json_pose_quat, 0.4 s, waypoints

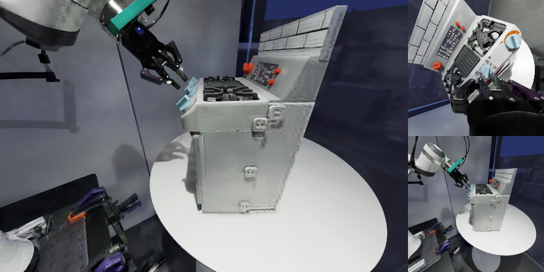R 494 39 385, 55 -44 -71, -82 -11 -56, 30. Camera 266 -362 454, 54 69 -48, 78 -62 -2
{"arm": {"position": [0.494, 0.039, 0.385], "rotation": [0.047, -0.643, 0.665, -0.377], "gripper": 0.030}}

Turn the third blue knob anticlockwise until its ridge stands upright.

{"arm": {"position": [0.506, 0.025, 0.363], "rotation": [0.060, -0.622, 0.681, -0.383]}}
